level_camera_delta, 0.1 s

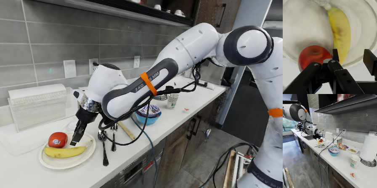R -227 441 472, -39 92 -8, 20 0 -98, 42. Camera 535, 5 40 91, 99 -11 0

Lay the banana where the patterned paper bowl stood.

R495500499500499500499
